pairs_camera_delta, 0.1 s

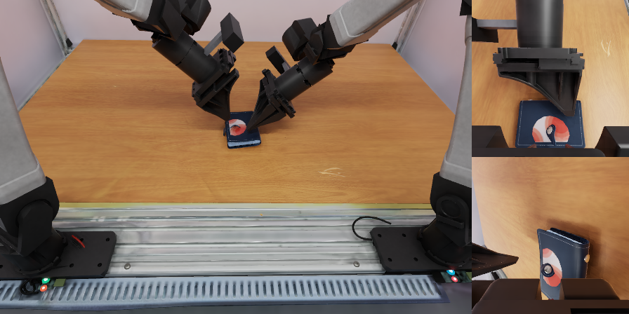R 34 -67 602, -77 49 41, 64 49 60, 0. L -26 -99 603, 69 46 56, 9 71 -70, 35. Camera 425, 2 -70 -71

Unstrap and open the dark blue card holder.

R: position x=+3 y=+8 z=-4 rotation rx=-2.1 ry=-1.1 rz=+1.8 | L: position x=-1 y=+10 z=+4 rotation rx=-0.9 ry=-0.9 rz=+0.4 grip=+1
